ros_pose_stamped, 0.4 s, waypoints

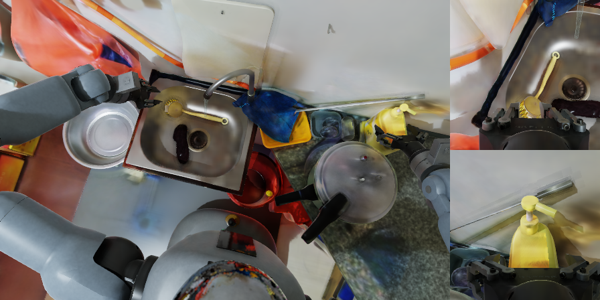R 551 -419 160, 73 19 -66, 26 -97 0, 103. L 483 340 125, 36 -31 -88, -88 -42 -21, 33. Camera 150 30 1061, 21 5 -98, 23 -97 0
right_pose: {position: {x: 0.5514, y: -0.4194, z: 0.1602}, orientation: {x: -0.904, y: -0.117, z: -0.408, w: 0.054}}
right_gripper: {position: 0.1032}
left_pose: {position: {x: 0.4831, y: 0.3398, z: 0.1251}, orientation: {x: 0.808, y: -0.537, z: 0.240, w: 0.031}}
left_gripper: {position: 0.0329}

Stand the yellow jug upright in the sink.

right_pose: {position: {x: 0.5515, y: -0.4195, z: 0.1602}, orientation: {x: -0.904, y: -0.119, z: -0.408, w: 0.055}}
right_gripper: {position: 0.0584}
left_pose: {position: {x: 0.4832, y: 0.3398, z: 0.1252}, orientation: {x: 0.808, y: -0.537, z: 0.240, w: 0.030}}
left_gripper: {position: 0.0321}
